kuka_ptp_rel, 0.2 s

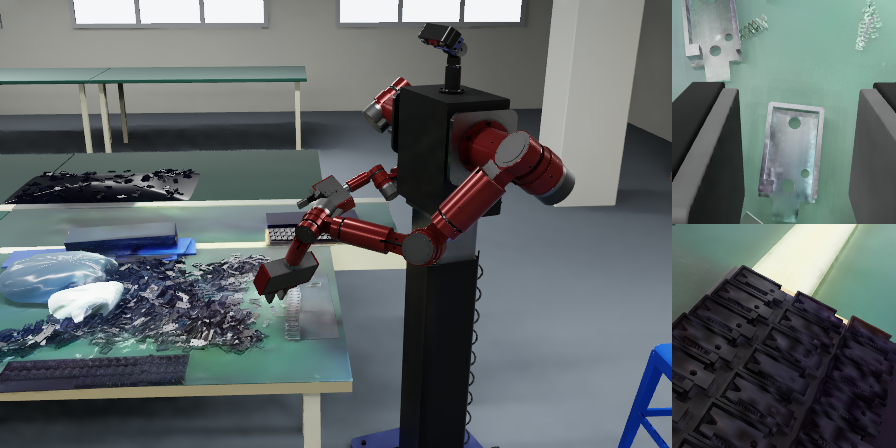R joints 51 -91 77 115 -49 -15 -154, 280 -428 94, 91 2 -41, 14 -95 28, 78. L joints -128 -105 134 -58 -34 65 32, 527 54 45, 16 -55 -82, -96 -27 -1, 24. Camera 953 1674 855, -33 -88 -34, -94 35 0

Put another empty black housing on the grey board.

L: PTP_REL {A1 -0.66, A2 -0.97, A3 0.08, A4 2.17, A5 0.26, A6 -0.55, A7 -0.34}
L: GRIP(24.1)
